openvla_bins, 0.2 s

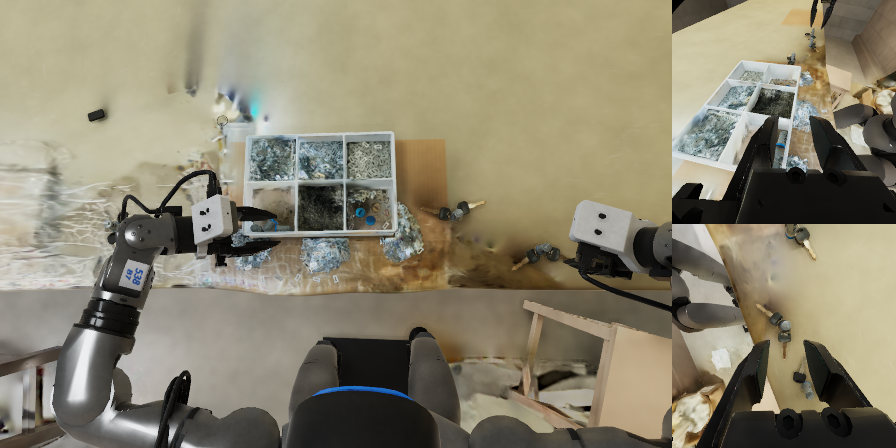R 334 35 625, -34 6 94, 34 -92 18, 36. L -93 8 633, 91 -5 42, 16 96 -23, 34. Camera 701, -6 -21 -97

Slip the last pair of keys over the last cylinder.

done
